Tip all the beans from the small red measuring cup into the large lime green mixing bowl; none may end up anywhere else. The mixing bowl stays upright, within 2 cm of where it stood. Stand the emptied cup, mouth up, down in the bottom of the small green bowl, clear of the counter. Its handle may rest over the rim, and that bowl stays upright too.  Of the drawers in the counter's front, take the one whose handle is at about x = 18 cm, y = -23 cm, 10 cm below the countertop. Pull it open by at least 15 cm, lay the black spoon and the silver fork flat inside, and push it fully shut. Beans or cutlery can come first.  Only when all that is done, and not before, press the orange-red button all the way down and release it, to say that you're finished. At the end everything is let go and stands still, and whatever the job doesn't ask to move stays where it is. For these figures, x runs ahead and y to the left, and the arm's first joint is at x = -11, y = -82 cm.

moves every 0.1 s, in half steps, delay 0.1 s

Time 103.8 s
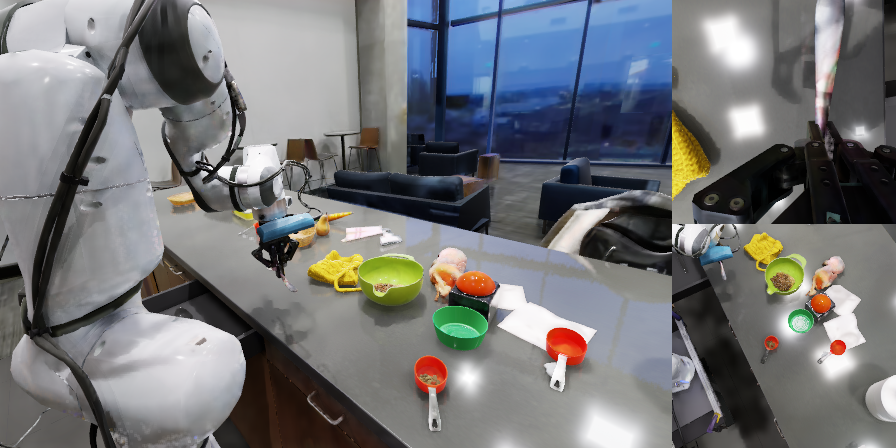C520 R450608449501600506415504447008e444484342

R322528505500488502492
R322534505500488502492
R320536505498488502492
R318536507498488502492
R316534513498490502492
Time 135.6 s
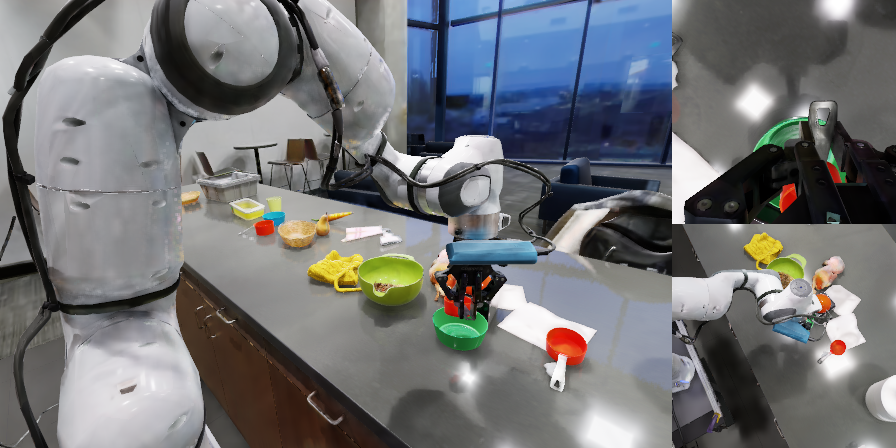C520 R560607391499600495401500512020e470488337

R514576508
R514564510
R516556510
R514538510
R514526510
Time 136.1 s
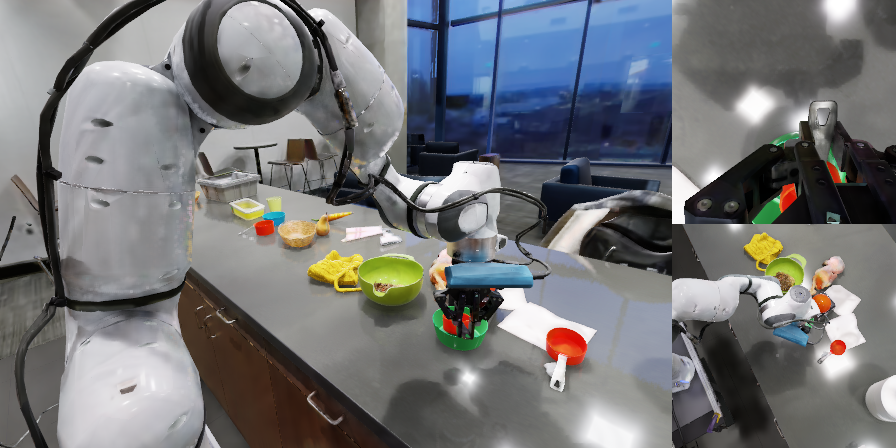C520 R560618391499600494401500512020e474491340

R514516510502502498524
R514512510502502498524
R514512510502502498524
R514512508502502498516
R512512508502500500508
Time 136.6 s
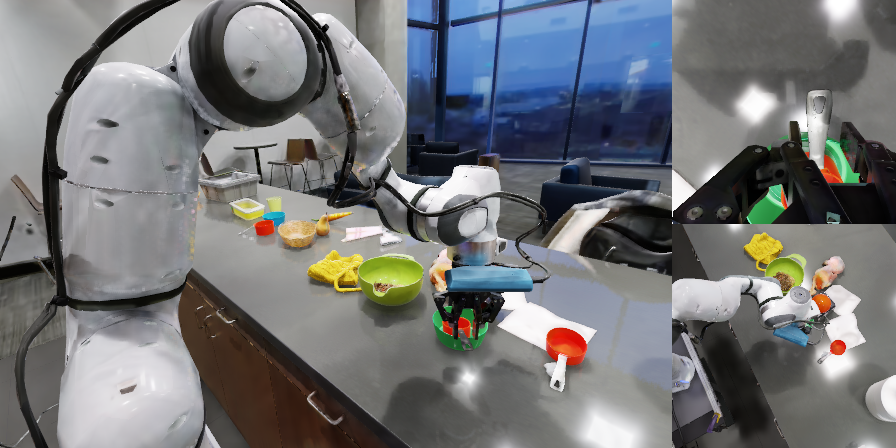C520 R560619391499600494401500512041e475491341

R510510506
R510506504
R508502504
R504500504
R502498502
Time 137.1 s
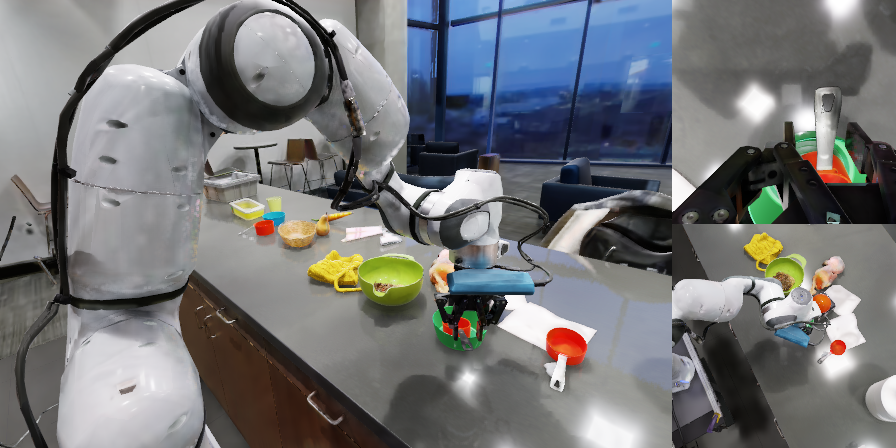C520 R562621392499600495401500513045e476492342

hold
hold
R498470500
R496440502
R502402516500506500500
